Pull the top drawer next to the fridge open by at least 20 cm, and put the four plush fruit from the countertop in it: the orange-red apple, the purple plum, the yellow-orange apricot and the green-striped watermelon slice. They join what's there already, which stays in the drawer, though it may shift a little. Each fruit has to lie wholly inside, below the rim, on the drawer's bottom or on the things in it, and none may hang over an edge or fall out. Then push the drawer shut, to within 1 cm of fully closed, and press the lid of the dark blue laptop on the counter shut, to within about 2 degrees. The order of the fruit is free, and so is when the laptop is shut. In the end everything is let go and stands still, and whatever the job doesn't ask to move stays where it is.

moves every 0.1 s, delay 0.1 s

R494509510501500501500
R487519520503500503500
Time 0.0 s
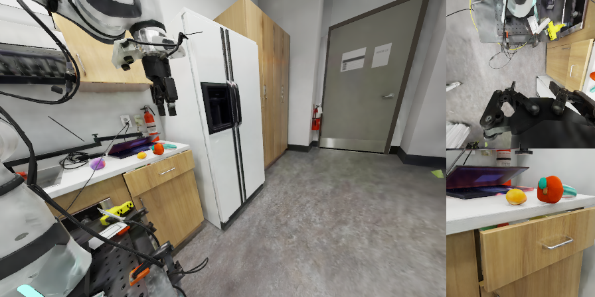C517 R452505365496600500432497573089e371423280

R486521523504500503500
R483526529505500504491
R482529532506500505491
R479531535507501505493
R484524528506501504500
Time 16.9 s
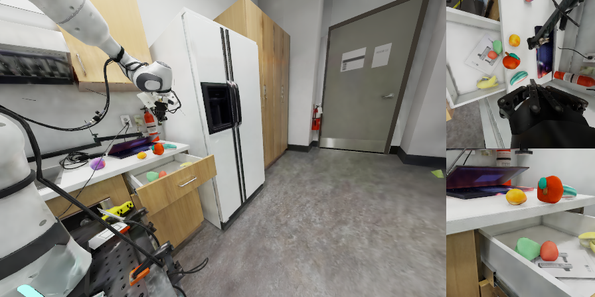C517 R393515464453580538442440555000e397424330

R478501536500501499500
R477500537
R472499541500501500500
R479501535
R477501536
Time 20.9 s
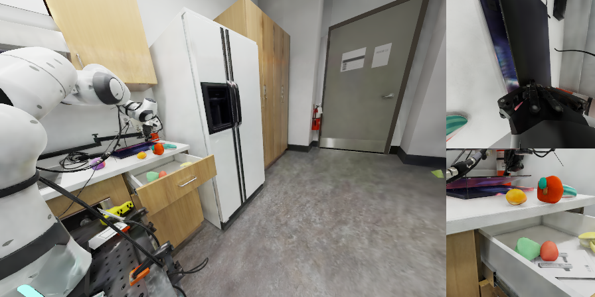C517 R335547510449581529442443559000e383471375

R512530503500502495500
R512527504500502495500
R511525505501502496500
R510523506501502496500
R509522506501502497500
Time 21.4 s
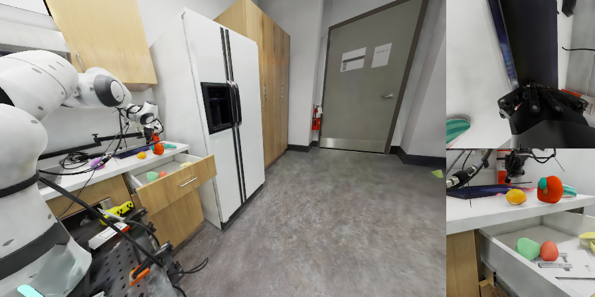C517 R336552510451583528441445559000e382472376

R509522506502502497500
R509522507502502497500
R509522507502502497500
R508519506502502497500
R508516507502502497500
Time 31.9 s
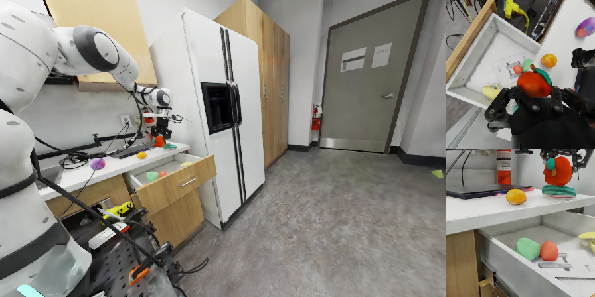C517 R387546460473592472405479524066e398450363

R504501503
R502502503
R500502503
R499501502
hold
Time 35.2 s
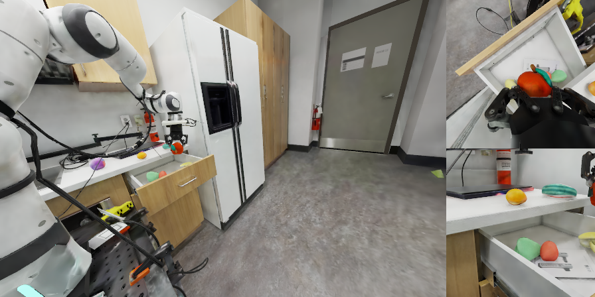C517 R419562450491597479404487477065e406444357

R519537481510481497490
R518539481509482498490
R517540482509483498490
R517541483509484498490
R513531488507488498490
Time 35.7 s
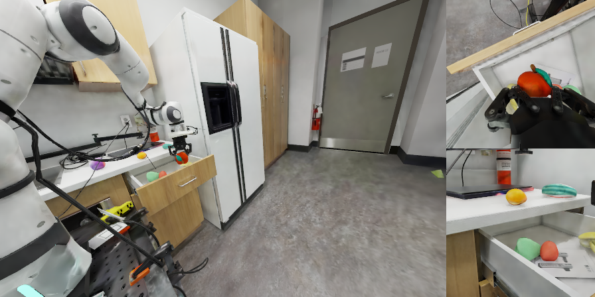C517 R424576444497599486409491459065e408444356

R512532491506490499490
R511533495505492499490
R511534497505493499490
R510529499504495499490
R509526500504496499490
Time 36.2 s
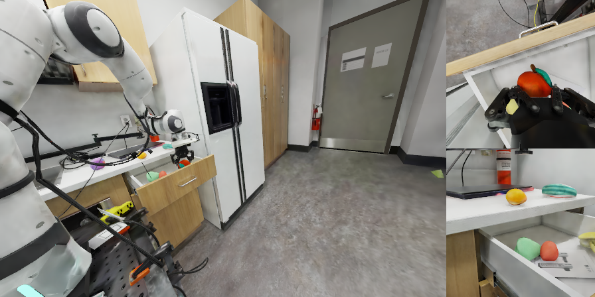C517 R427587440499599490414494450065e410445357

R508523501503497499490
R508521502503497499490
R507519502503498499490
R507517503503498499490
R507513503503498499490
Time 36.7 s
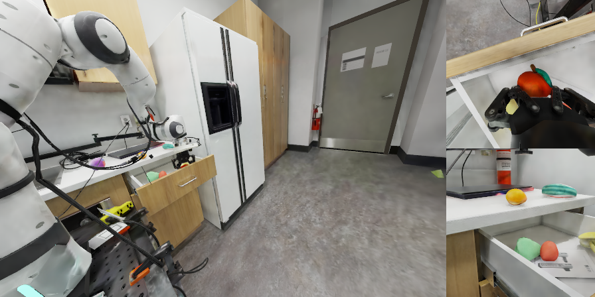C517 R428593438500600490414495449065e411448359

R507512504503498499490
R507513504503498499490
R507514504503498500490
R507514504503498500490
R507511505503498499490
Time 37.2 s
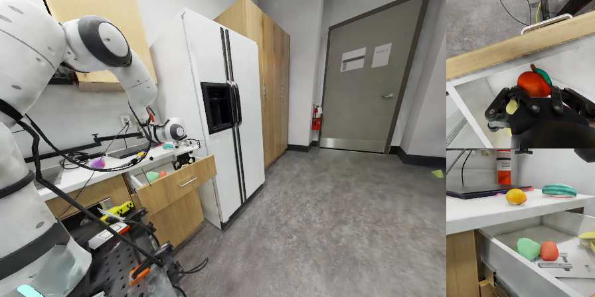C517 R428597438499600490414495449065e412450360

R507509506503498499490
R506506506503498499524
R506505506503498499524
R506505506503498499524
R506505506503498499517
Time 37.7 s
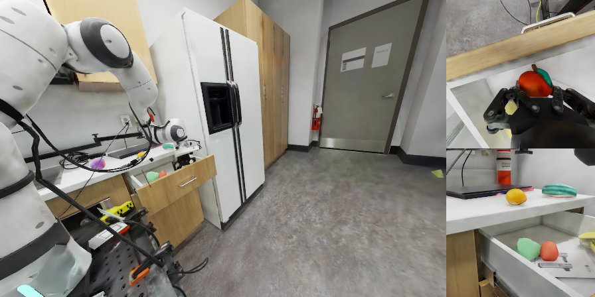C517 R428597438500600491415495448081e412451361

R506505504502498499508
R504505503
R502503502
R500501502
R499500502
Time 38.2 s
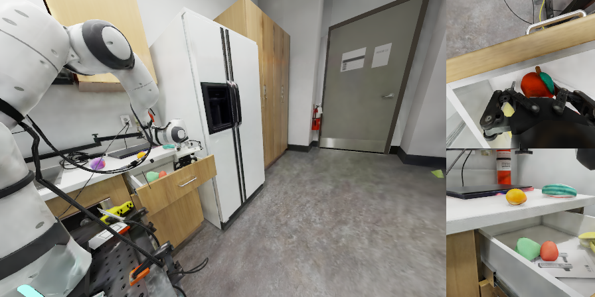C517 R430599439500600493415496447089e412451361

R499499502
hold
hold
hold
hold
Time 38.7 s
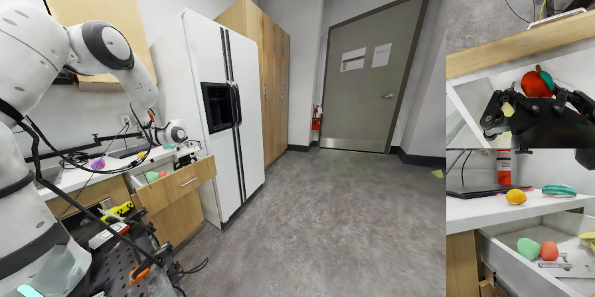C517 R430599439501600493416497446089e412451361

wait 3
R497483503
R494465507499501501500
R485448515499499501500
R476435521499497501500
R467431527500493502500
R462434530500490502500
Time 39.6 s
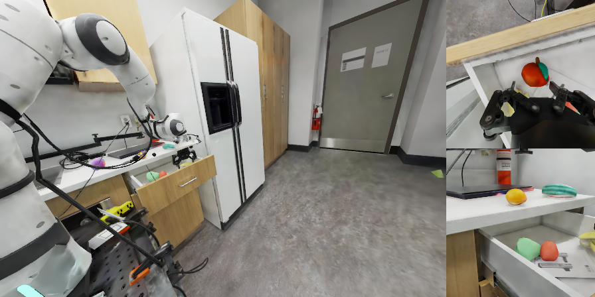C517 R427587446501600494417498444089e410448359

R460441532500486502500
R461447533501483502500
R461452535501481502495
R461454536501480502495
R461456538500480501495
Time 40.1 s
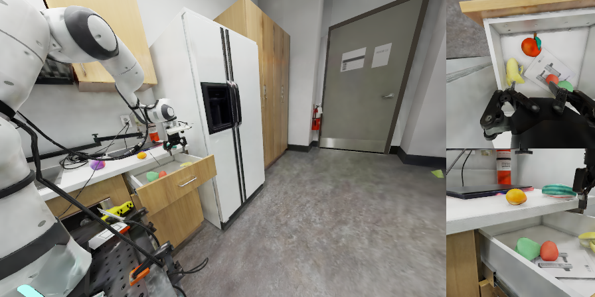C517 R410565463501600498431499428084e404445358

R460458541500480501500
R459461544500482501500
R459465546500483501500
R468474538500488501500
R477483530499493501500
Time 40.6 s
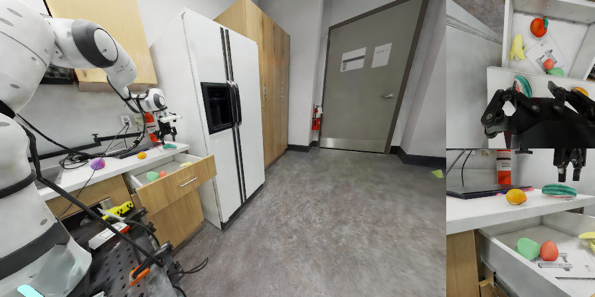C517 R394549477501600501448501415083e399448362

R486489521499496501500
R492493516498497501500
R494493512498498501500
R494493510
R494493508
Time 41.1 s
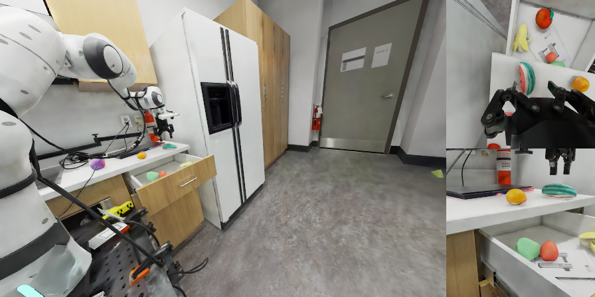C517 R390546484500600501450501414083e397453366

R493493507
R493492506
R495493505499498500500
R497495503
R498496501
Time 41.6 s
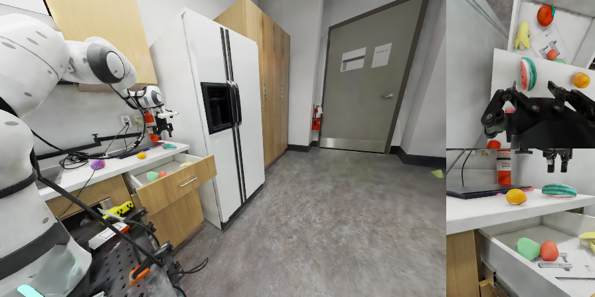C517 R388545486500600501450501413083e396455367

R499497500
R500497499
R500497499
R499497499
hold
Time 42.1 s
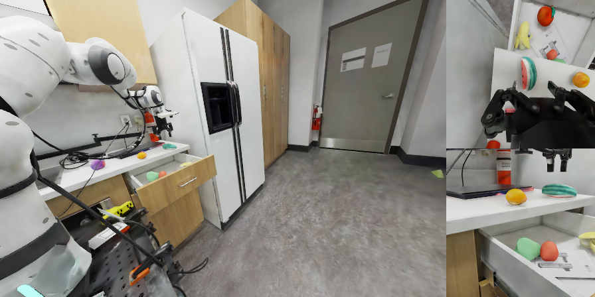C517 R387544486501600500451500413083e396456368

hold
hold
hold
hold
hold
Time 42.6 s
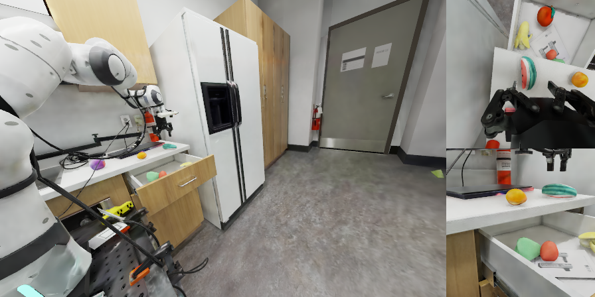C517 R387544486500600500451500413083e396457368

hold
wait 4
R502513500
R503526501
R503537502
R503544504
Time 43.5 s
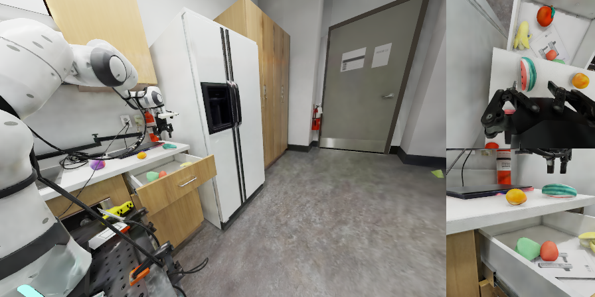C517 R388547486500600498451499413083e397458369

R502541504
R502536504
R502527503
R502519502
R502511502
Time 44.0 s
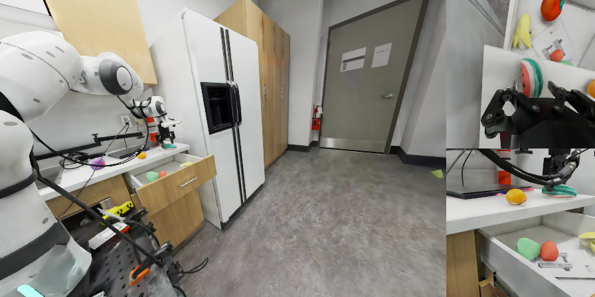C517 R388561486499600497452497412083e397464372

R502505501
R502502501503501500460
R502501501503501500460
R502502500502501500460
R502502500502501500460
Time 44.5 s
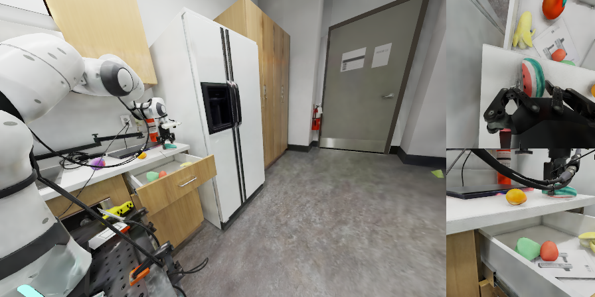C517 R388562487499600498452498412060e397464372

R502501499502501499460
R501500498501501499460
R500499496500501500460
R500499496500500500461
R500499496499501500461
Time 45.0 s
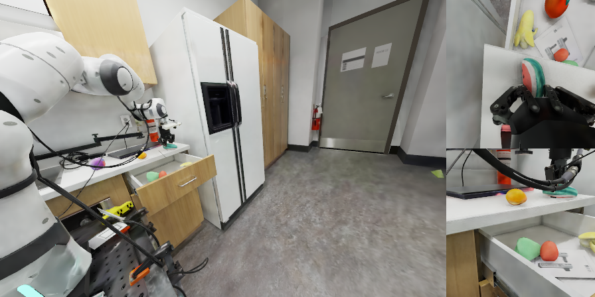C517 R388563487500600500452500412038e398464372

R499499497499501500461
R499499499
R498499500
R498499500
R498499500
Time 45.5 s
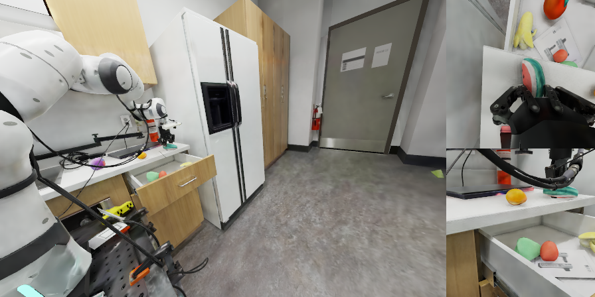C517 R389563486500600500451500413038e398463371

R498485500
R498471500
R502458495
R505449489
R505461490
R504477490
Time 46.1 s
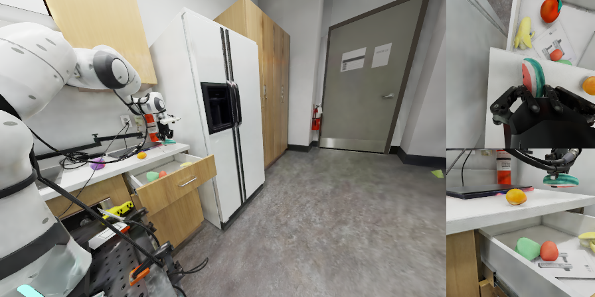C517 R389550486500600501450501413038e397458369

R503493492
R502502494
R502503495
R502501497
R502499499
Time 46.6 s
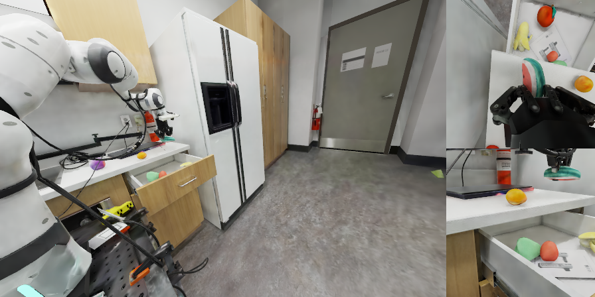C517 R389549484500600500450500413039e397455367

hold
hold
R498498501
R498498501
R499499501
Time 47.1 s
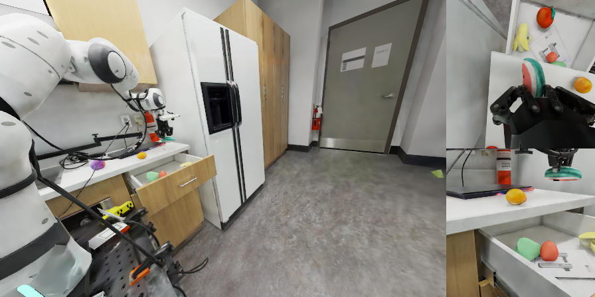C517 R390549484500600499451499413039e398455367

hold
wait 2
R506490489501502500490
R512481477501504500490
R518482463501507500490
R521487453500509499490
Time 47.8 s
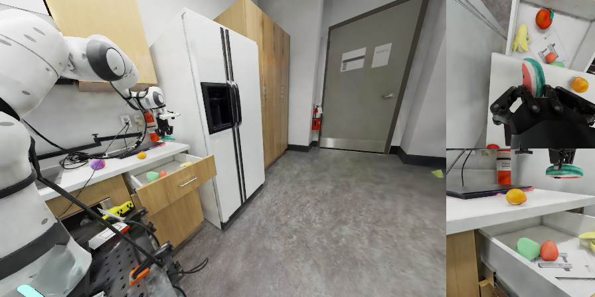C517 R392545481499600499449499414038e399451364

R521494449501511499490
R519507449502512499490
R518516450502513499490
R518522450502514499490
R517528453503515498490
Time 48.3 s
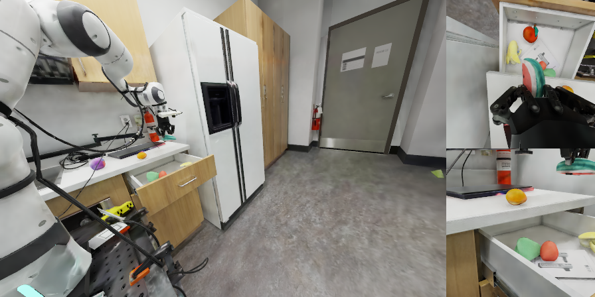C517 R399545466498600497441497420038e401441354

R516531456503515498490
R515533459503515498490
R511536464503515498490
R509539468503515499490
R507541471503515499490
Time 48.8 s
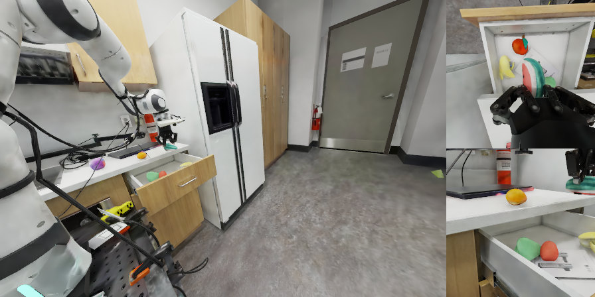C517 R405557452499600497428497430038e402436349

R504543477503514499490
R501545483503513499490
R499547488503513499490
R498536495503509498490
R498539499503508498490
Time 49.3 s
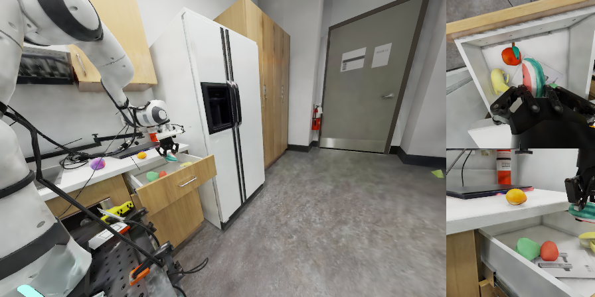C517 R406572443498600497419497442038e403437350

R497542502503507498490
R497545503503506497490
R498548503503505497490
R499546504503503497490
R500541504503502497490
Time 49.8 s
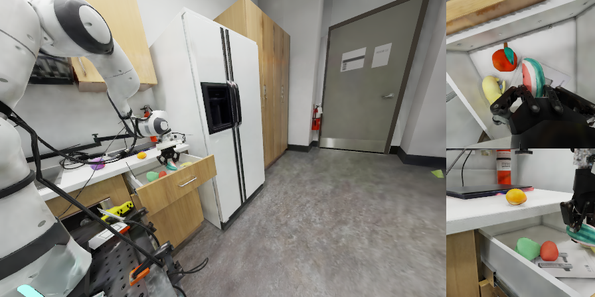C517 R405587441497600497415496448038e404442355

R501530506503501497490
R502525507503501497490
R502521509503500497490
R502520510503500497490
R502519510503500497490
